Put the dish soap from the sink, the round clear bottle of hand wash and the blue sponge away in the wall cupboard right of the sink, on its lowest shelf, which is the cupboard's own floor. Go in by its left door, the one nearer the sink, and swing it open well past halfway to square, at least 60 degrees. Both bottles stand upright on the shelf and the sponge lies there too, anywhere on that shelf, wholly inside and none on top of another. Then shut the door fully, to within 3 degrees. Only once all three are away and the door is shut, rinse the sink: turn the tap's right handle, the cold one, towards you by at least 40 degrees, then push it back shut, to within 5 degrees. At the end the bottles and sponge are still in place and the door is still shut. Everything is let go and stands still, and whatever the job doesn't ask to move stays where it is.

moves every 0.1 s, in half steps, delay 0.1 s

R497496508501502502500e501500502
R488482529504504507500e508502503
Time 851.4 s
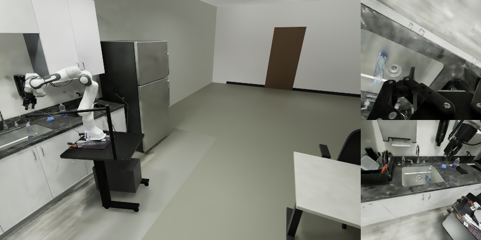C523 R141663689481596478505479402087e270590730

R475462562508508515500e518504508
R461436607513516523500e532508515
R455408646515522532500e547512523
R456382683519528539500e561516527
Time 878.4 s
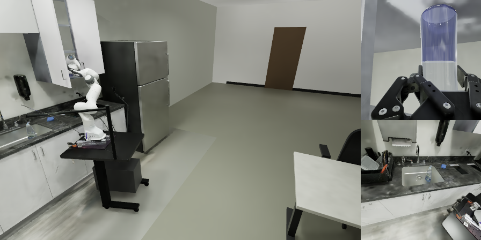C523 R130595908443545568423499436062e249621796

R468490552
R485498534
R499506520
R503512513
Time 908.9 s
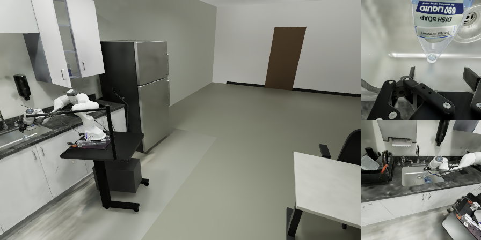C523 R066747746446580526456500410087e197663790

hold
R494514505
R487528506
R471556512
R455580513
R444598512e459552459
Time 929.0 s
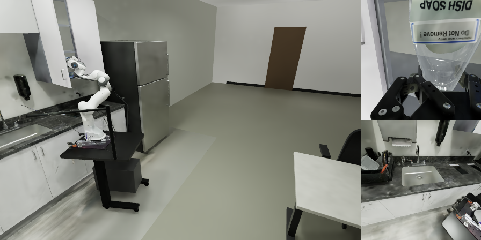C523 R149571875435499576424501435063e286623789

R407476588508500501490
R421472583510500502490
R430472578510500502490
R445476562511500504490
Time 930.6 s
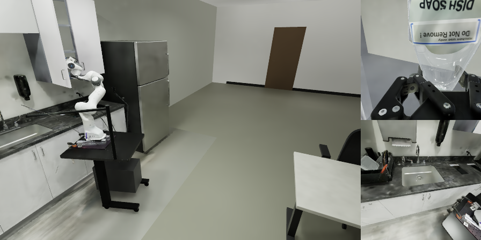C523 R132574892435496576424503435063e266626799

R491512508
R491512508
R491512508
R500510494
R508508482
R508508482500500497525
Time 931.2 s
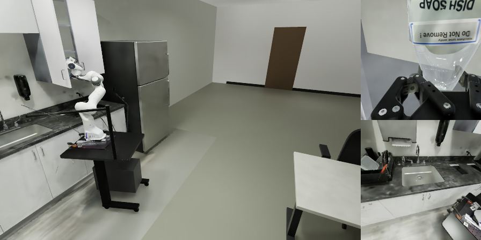C523 R132574892435496576424503435063e266626799

R508508482500500497525
R507508483500500497525
R505504485500500500517
R504500486500502500509
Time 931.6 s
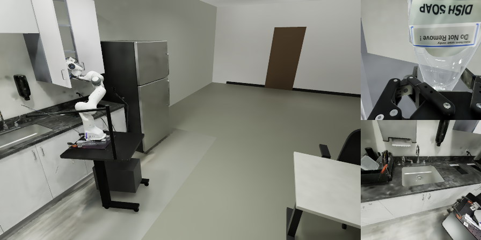C523 R133575892435496576424504435083e267626799

R504496486
R517490474
R529484464
R555480438
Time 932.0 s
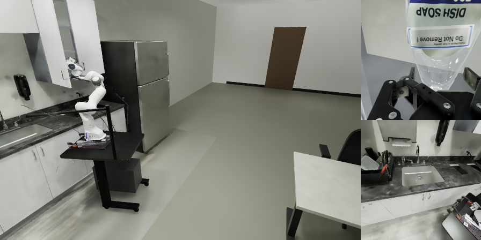C523 R134574889434496575425503434087e271625797

R575478418
R600488393495506494500
R617500376489506491500
R627520366481508485500
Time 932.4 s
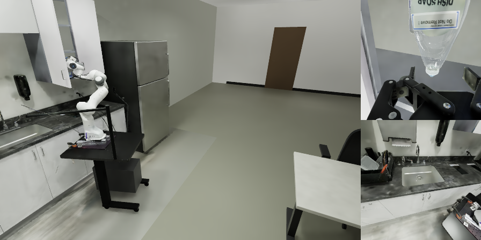C523 R146569875434496575425503434087e284622789

R632536365476508479500
R633546367473508476500e629520402
R636548367473508476500e619542414
R637546366473504476500
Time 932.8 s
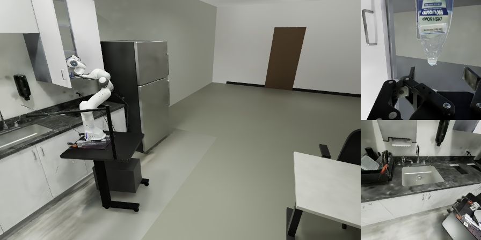C523 R165573856439511579421501439087e303620773

R642544364473500478500
R645542365473498478500
R647542365472498480500
R647540365473498481500e575588458
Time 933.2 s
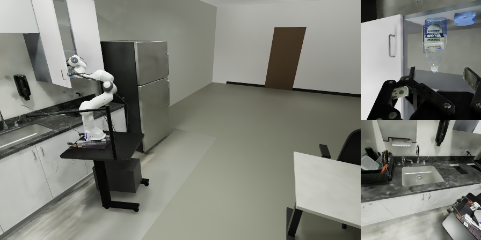C523 R185578836445530578418500442087e316626760

R646538363473498481500e563584463
R645538365473498481500
R643536366473498481500
R635534375474498483500
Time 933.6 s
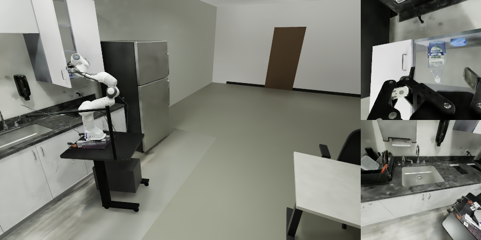C523 R206584815451546574416499445087e324634752

R629530383475498484500e531546462
R589518422482496489500e518534481
R552506457490494495500
R524500484495490497500
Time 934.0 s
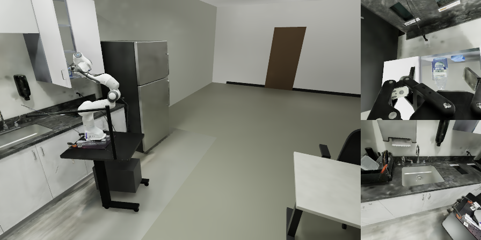C523 R220588802456555571414499448087e328639746

R513498494495490497500
R509496495496490498500
R509494495496490498500
R507494496497490500500
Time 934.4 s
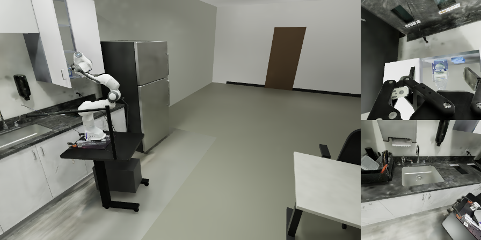C523 R221588801456556570415500447087e328640746

R506494498497492500500
hold
hold
hold
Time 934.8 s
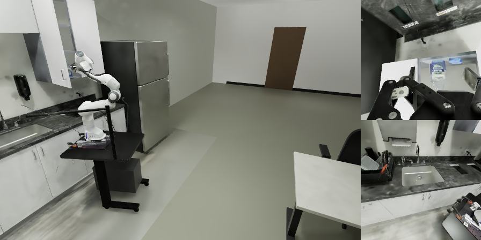C523 R222587801454557568417499444087e328640747

hold
hold
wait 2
R505506485500504500492
R509510468499504498492
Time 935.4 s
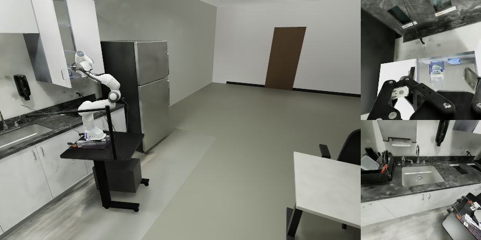C523 R222588801453557568417499444085e328641748

R517522432497508497477
R526530402495512497483
R526544373496516498463
R525556356496518498472
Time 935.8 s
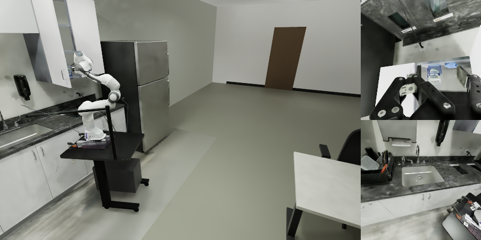C523 R224590788455561566417499444059e329641745

R502568351501518502463e514520450
R480576353508518506473e511518464
R445582368515514511472
R420584379520510514481
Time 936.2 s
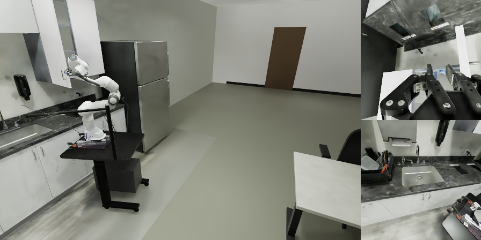C523 R223599764459559570414501449022e330641739

R394582404526508517483
R375578421530506522492e487468501
R366572463528512520490e478446493
R361562497530516519500
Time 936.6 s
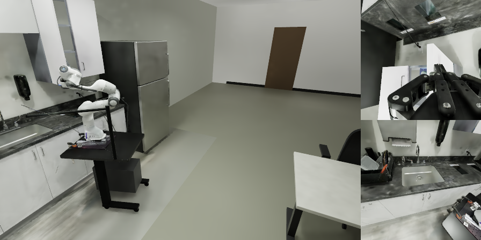C523 R209611750459546579412501453004e329639735

R365546550527524516500
R370536585528532513500
R391524609522534510500e434394428
R410518619518532508500e431400433
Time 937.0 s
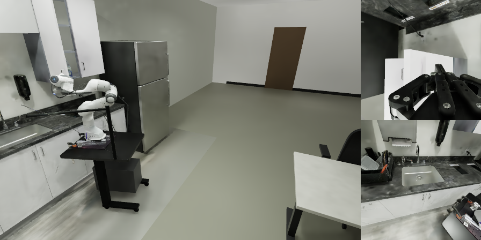C523 R192617758468533589406501466001e324628730

R445510610512522505498
R474506598508512506498
R501502579505502506498
R517500570504496507498
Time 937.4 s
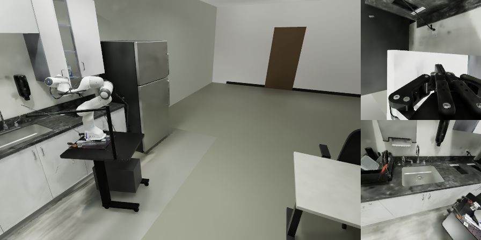C523 R186618773478529593403502476001e318620726

R529498584502490506498e549566537
R535498600504484505498e559586552
R544500637503480500498
R544502661501474502498
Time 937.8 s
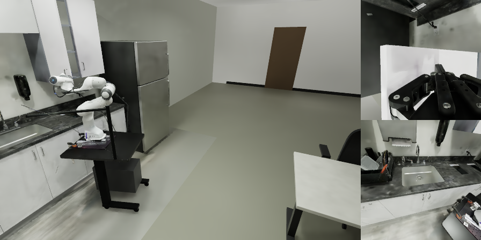C523 R190616787474529592404500473001e323626731

R531504675500468500498
R520504680500466500498e542602581
R496502677500466500498e520570589
R474498673500466500498
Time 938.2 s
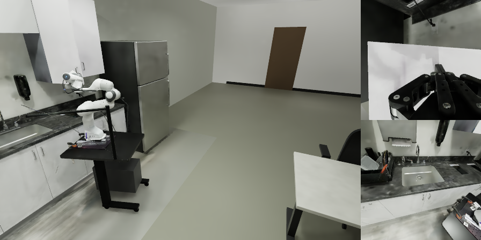C523 R195616816463530588408500461001e328638741

R441490669500466500498
R420484669502466499498
R395478665502466499498
R375474661503466497498
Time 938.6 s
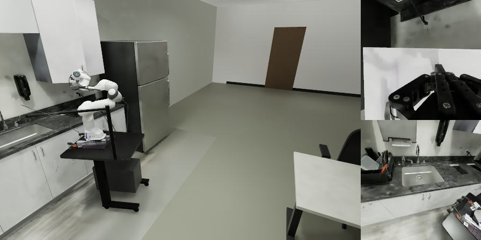C523 R188616841449532580416497447001e325641758

R361470644503468497498e398460651
R353468630505470496498e387464645
R360466602506472498498
R371466584507476499498
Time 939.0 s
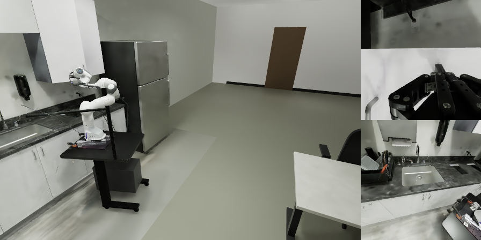C523 R169616860438535570425497434001e313639778

R397468562508480501498
R419470547507484502498
R447472531507490502498
R466476519507492502498
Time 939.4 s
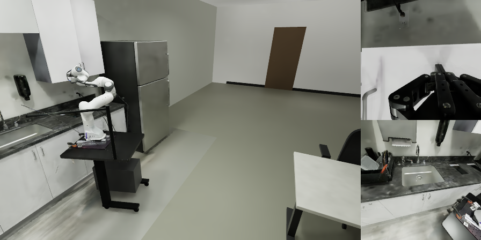C523 R156614868433535565430498429001e302638789

R478478511507494502498
R484482506505494503498
R483484505505494503498
R483486505504494502498
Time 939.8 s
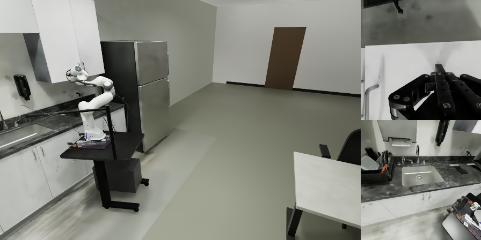C523 R154613869432535565431499428001e300637791

R480486504504494502498
R478484506504494502498
R480486504503496503498
R481486503503496503498
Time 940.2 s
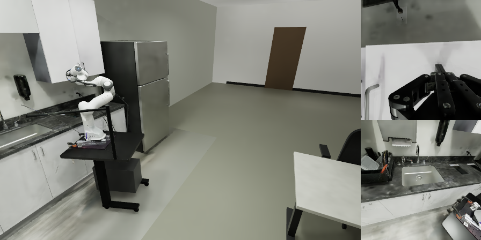C523 R153613869432535564431499427001e299637791

R484486500503496503498
R486486499504496505498
R486486499504496505498
R487486501504496505498
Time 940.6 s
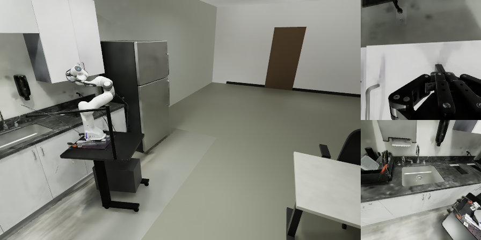C523 R153613869431535564432499427001e298637791

R489488499
R492490499
R494492500
R496494501
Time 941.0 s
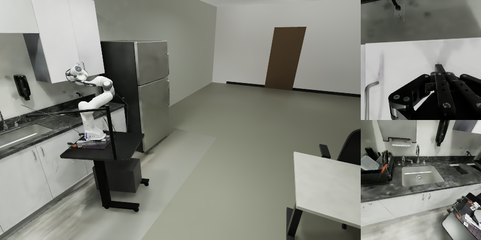C523 R152612869430533564432499426001e298636791

hold
hold
hold
hold
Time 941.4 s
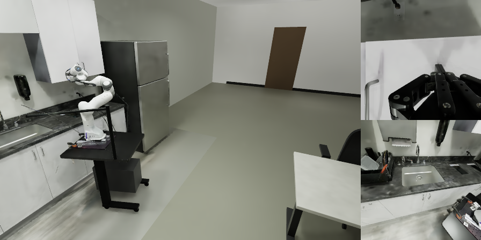C523 R151611870430533564433499426001e298636791

hold
R512504487
R524506473499500498498
R545514445
R568520416497500497498
R566540399497498497514
R556560392496496498500
